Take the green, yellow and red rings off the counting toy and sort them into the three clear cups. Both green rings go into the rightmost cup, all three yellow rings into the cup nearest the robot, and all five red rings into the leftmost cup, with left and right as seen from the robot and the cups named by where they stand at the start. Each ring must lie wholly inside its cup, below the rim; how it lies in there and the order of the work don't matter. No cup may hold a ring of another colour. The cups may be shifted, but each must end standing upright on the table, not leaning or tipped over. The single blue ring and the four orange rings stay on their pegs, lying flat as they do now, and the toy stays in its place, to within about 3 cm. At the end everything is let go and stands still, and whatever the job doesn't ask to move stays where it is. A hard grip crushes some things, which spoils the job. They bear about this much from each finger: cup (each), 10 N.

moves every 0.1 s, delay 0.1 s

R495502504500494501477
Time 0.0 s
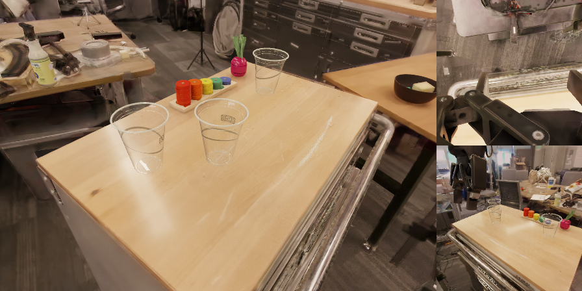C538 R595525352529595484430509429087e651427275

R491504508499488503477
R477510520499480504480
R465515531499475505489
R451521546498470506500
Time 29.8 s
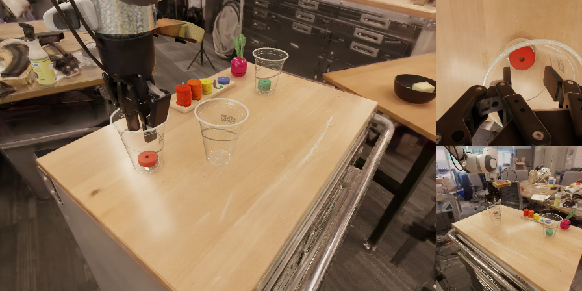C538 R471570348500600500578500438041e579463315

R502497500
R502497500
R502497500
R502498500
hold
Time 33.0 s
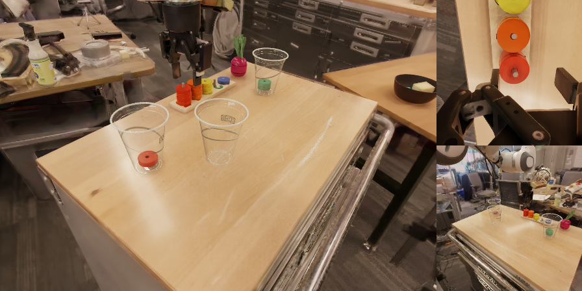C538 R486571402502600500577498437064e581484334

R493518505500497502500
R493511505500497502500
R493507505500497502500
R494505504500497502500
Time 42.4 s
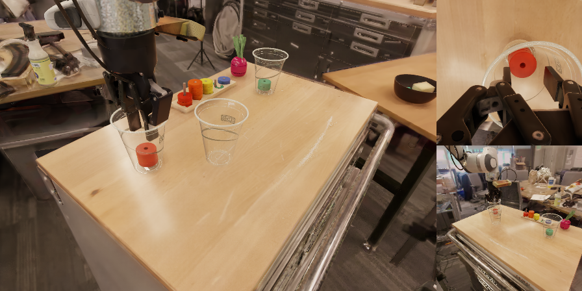C538 R472569348500600500579500439042e580463315

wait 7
R499493500
R500487500
R500470500
R501456499
R505447504
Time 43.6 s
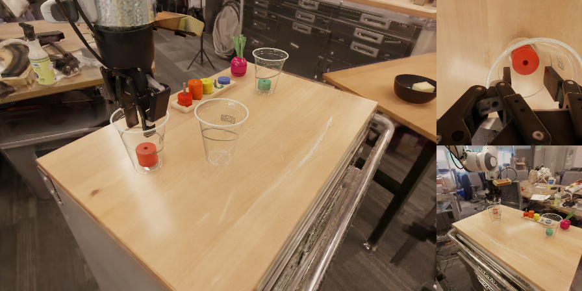C538 R471568349499600501579501439042e580463315

R509444508
R514458526498499498500
R519474543497500498500
R524490563496500498522
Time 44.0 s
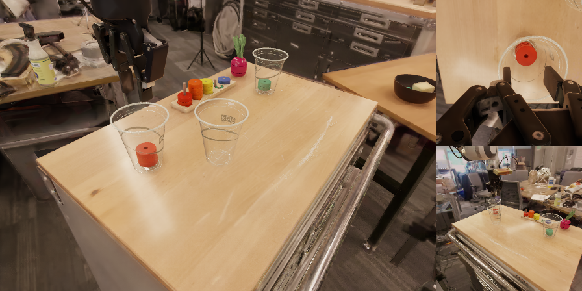C538 R471552353498600503579504439042e583458315

R526499575496500498522
R523503577496500498520
R519505575495500498511
R514505566495500499500
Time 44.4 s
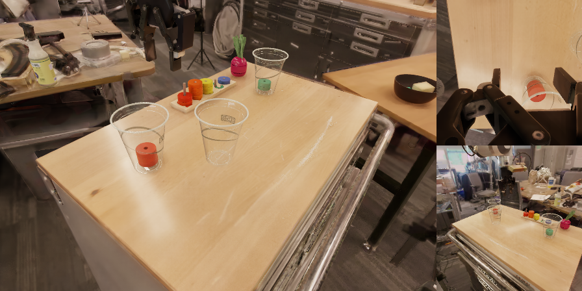C538 R479549376499600504579503439063e585461321

R510505560495500500500
R507509551496500500500
R505514545496500500500
R503532533496499500500
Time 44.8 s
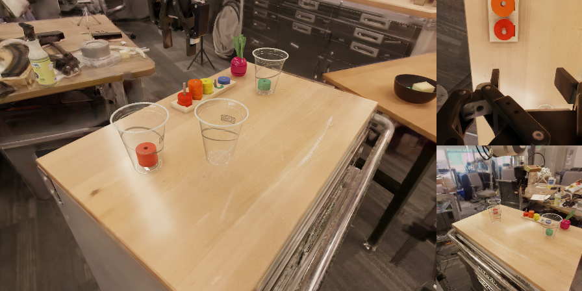C538 R483550394500600503579502439064e584468328

R501549525496499500500
R500561515496500500500
R498564510497500500500
R496558507
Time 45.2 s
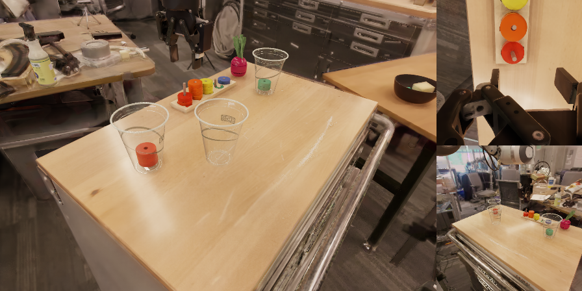C538 R485562402502600501580500439064e581480333

R496550506
R497538506
R497530506
R498521505
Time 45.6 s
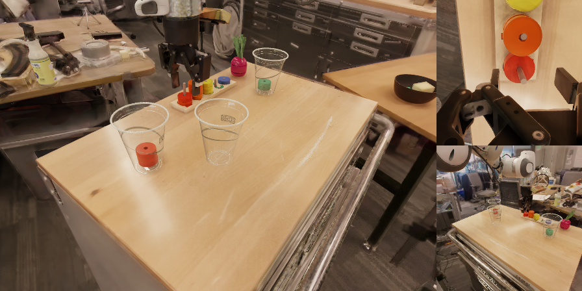C538 R485578402502600500580499440064e580487335

R498515505
R498509505
R498506505
R498504505
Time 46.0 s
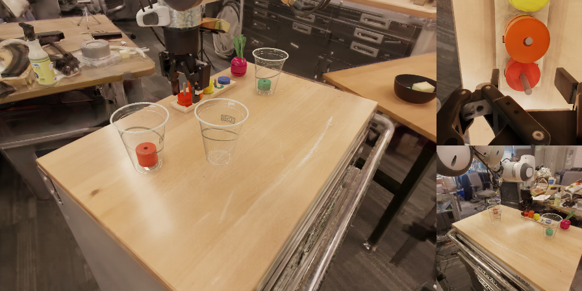C538 R485582403501600500580499439064e579489335

R499503505
R499504505
R499504504
R499504504
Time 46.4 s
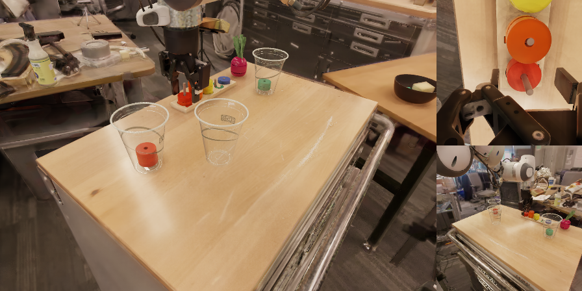C538 R484582403501600500580499440064e579490335

R499503502
R499501501
R500500500
hold
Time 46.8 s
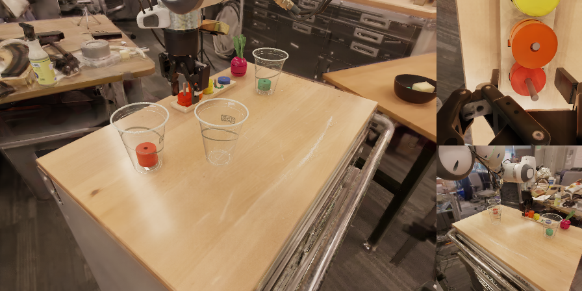C538 R484583404501600501580500440064e579491336

R501499499
R501499498
R501499498
R501499498
R501499498
R501499498
R502499499
R502499499
R502499499
R502499499
R502499499
R501499499
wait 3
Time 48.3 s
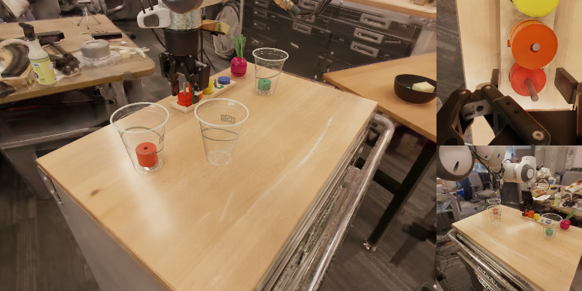C538 R484583404501600500580500439064e579492336

hold
R500499499500500500460
R500499499500500500460
R500499499500500500460
R500499499500500500460
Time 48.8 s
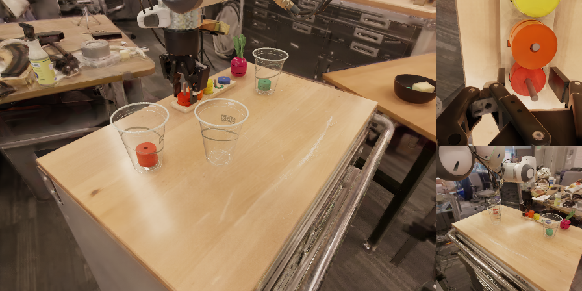C538 R484583404501600500580500439052e579492336

R500499499500500500460
R500500499500500500463
R500500499500500500463
R500500499500500500463
